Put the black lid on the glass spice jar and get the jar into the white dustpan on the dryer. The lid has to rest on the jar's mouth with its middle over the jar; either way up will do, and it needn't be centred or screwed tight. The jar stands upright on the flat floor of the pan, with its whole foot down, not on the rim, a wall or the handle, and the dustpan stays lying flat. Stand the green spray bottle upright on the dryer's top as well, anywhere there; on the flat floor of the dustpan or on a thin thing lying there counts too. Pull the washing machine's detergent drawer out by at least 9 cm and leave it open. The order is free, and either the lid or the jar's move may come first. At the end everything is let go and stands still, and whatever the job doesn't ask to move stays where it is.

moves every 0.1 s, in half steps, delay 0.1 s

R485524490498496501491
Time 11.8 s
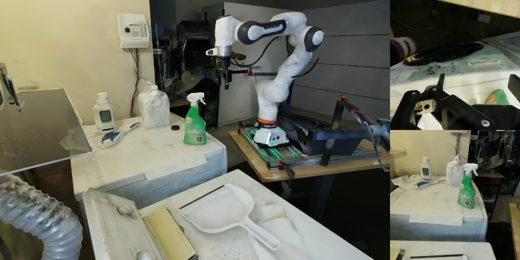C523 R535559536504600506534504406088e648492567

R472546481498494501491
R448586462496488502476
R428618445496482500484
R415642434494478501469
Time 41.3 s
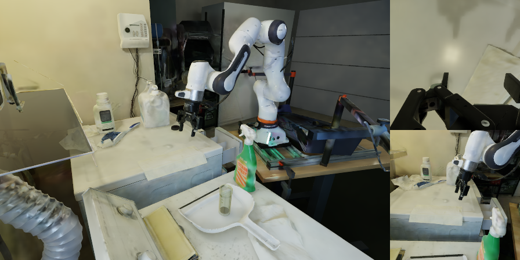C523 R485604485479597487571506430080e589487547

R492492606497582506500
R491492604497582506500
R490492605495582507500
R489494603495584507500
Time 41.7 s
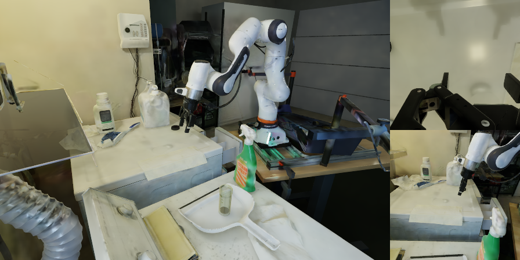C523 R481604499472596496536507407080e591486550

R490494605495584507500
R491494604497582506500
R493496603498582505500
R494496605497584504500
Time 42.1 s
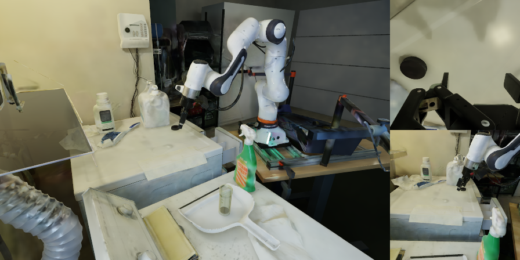C523 R476603512468595505494504400080e590486551

R491494604499584503500
R487492600499580503500
R484492594499578503500
R486496577500562500500
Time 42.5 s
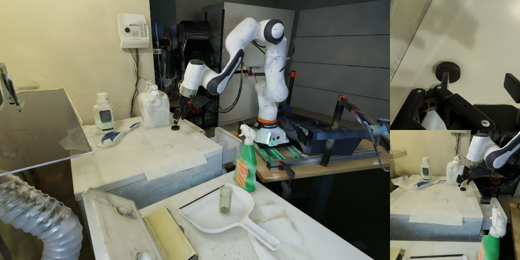C523 R473603526470594516454500411080e590486553

R489500565502548499500
R496502543502530499500
R502502529503516496500
R508502519503508496500
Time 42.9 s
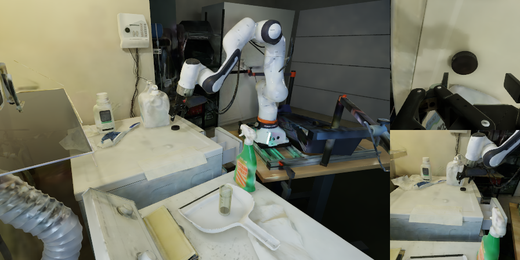C523 R470603534472594521436498423080e588486553

R509500513504506495500
R511500512504504495500
R511498512504504495500
R509498509
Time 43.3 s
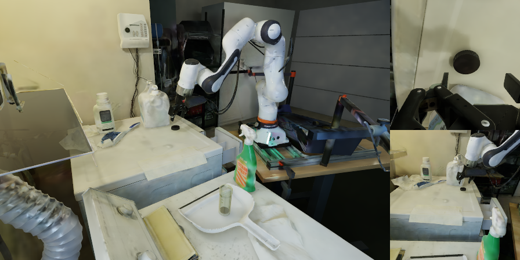C523 R470603535473594522434499425080e587486553

R507498505
R504498503
hold
hold
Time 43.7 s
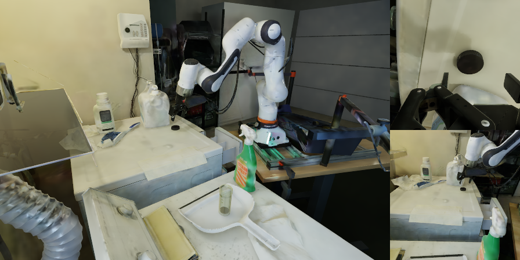C523 R471603536475594523433500426080e587486553

hold
R490526507
R480554513
R473574517
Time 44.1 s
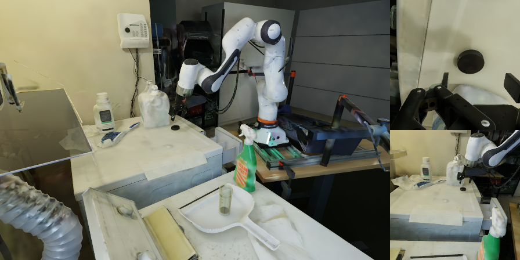C523 R471603537475594524433501426080e586487553

R467586515
R465578511
R468564508
R473542501495498503460
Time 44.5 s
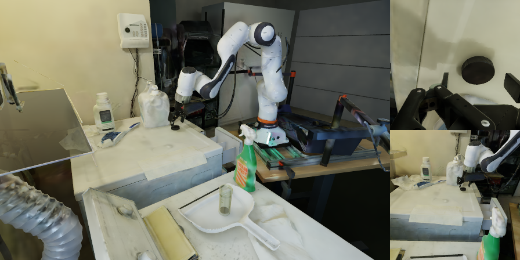C523 R469614540476594525433503426080e580489553

R478524498496498505460
R484512495496498505460
R486508494496498505460
R488506495496498505460
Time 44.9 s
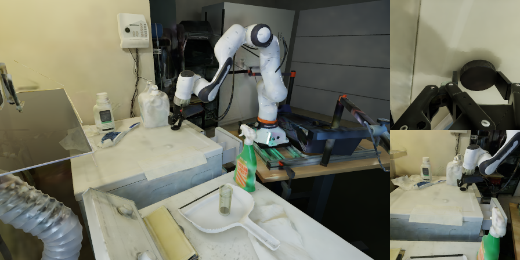C523 R467617541477594525433503426054e576491553

R488508495496498505460
R494490497497498504460
R501468497498498501460
R505448497
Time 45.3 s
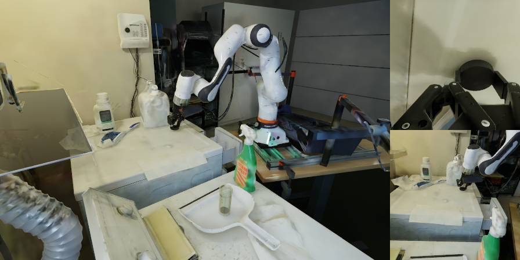C523 R466617540475594523433500426050e576490553

R510430497
R515440499
R521456500
R523476497502498495490
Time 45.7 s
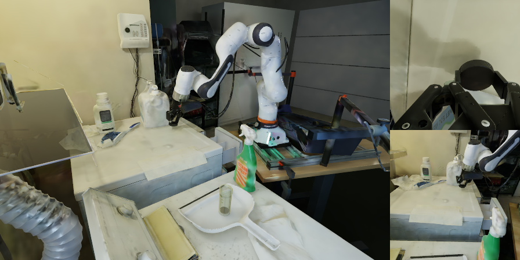C523 R464610540472593523433498426050e579489553

R525488496501498493490
R525494496501498493490
R523494497501498493490
R520494496
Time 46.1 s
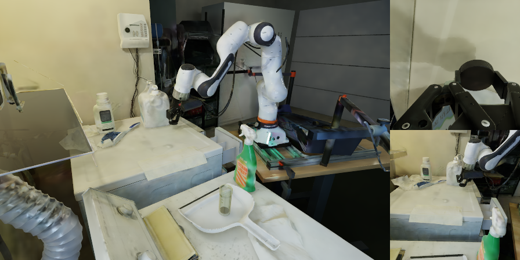C523 R464609540473593523433499426050e580489553

R517492498
R512496501
R507498501
R504500503
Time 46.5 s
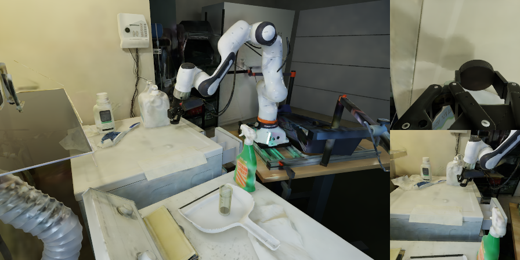C523 R466608540474594523434500425050e582488553

hold
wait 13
R496502497
R507498474500496500490
R515494451500492500490
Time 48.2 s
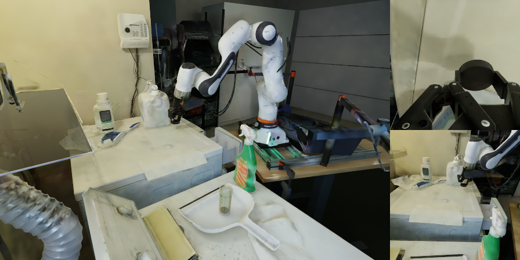C523 R467608540475594523434500425050e583488553

R529490417500470500490
R539484394500450500490
R549480379498434501490
R557478377498426501490
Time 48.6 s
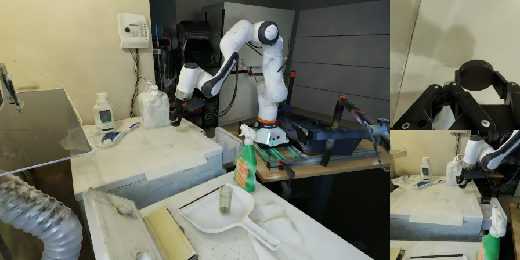C523 R469607528472594519446501416050e584487552

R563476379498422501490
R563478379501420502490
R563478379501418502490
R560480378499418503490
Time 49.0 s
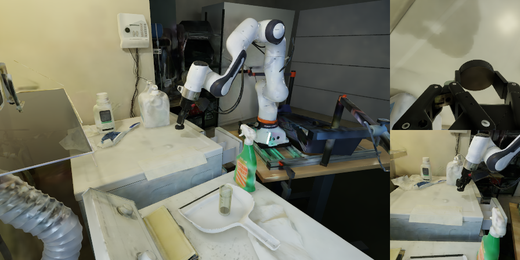C523 R477604509467594506483500401048e590486551

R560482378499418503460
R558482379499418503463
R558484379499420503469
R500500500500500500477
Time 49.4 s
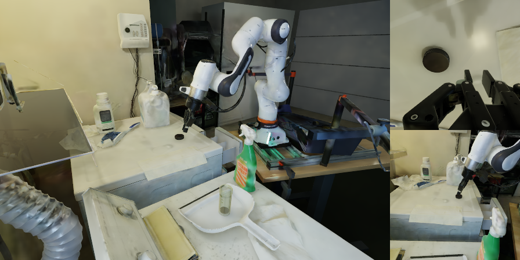C523 R485601490468594491525499403018e593485549

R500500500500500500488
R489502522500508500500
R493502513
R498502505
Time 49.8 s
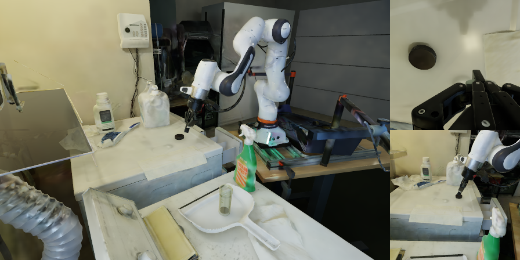C523 R486601487469594488531498405000e594485549

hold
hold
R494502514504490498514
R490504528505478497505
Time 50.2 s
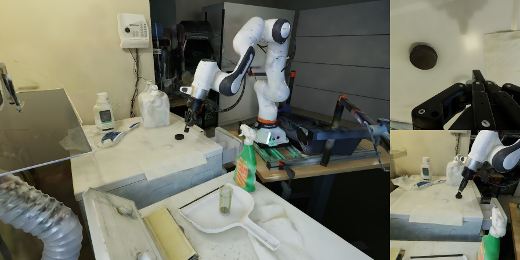C523 R486601487469594489531499405001e594485549

R484504547510456493533
R480506560512438489524
R475504568513426486540
R470500568513420486540
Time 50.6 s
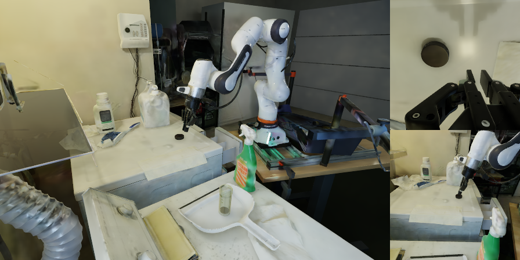C523 R484602494475596487551501414022e593485550

R467500562512420485540
R466502556512422485540
R465506550508442489536
R466506547504460491527
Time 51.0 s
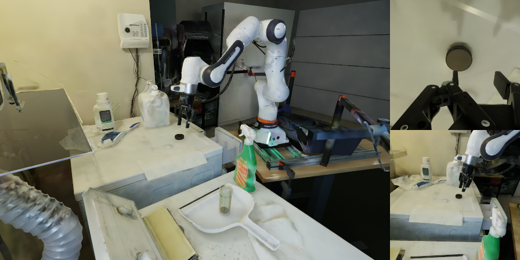C523 R481601506486598486580503440060e590486551

R475508529502478495517
R484504513500488496508
R490502498500494496500
R494500492
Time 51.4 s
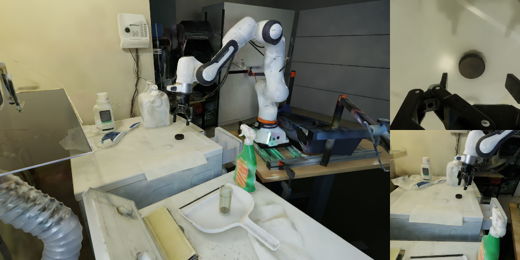C523 R478602511489598486586502450083e587486552

R494500492
R494500492
R495500494
R497500495
